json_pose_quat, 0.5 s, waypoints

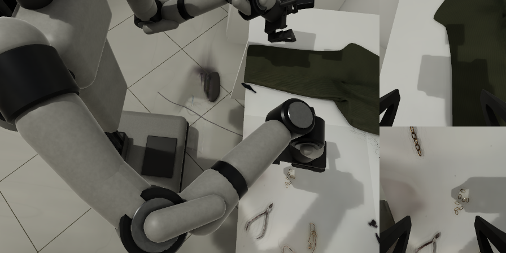R 537 -127 86, 0 1 -100, 100 -9 0, 70. L 552 282 109, 77 14 -63, -1 -97 -23, 90. Base. Camera 307 -316 739, -4 36 -93, 99 11 0
{"right": {"position": [0.537, -0.127, 0.086], "rotation": [0.001, -0.737, -0.675, -0.003], "gripper": 0.070}, "left": {"position": [0.552, 0.282, 0.109], "rotation": [0.102, -0.900, 0.054, -0.421], "gripper": 0.090}, "base": [0.000, 0.000, 0.000]}

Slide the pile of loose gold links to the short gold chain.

{"right": {"rotation": [0.001, -0.737, -0.675, -0.007]}, "left": {"rotation": [0.103, -0.900, 0.056, -0.419], "gripper": 0.089}, "base": [0.025, 0.002, 0.008]}
